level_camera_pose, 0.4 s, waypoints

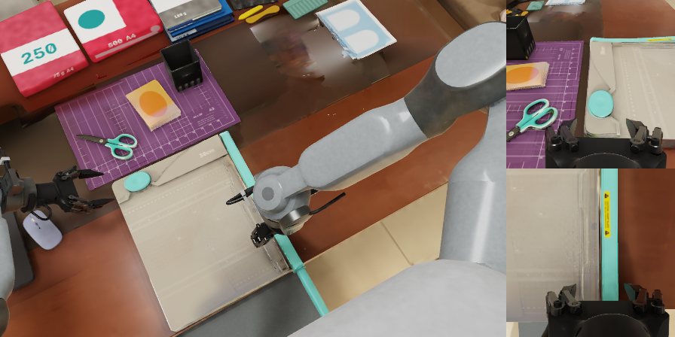R 53 985 242, 0 100 -1, 88 0 47, 74. L -360 972 362, 67 65 36, 47 0 -88, 75. Camera 1069, 0 92 39, 100 0 0
R513746310500600499588500547074 L410743340567565536547500412075

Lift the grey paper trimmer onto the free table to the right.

R513755311500600500588500547075 L414756342567565535547500412075
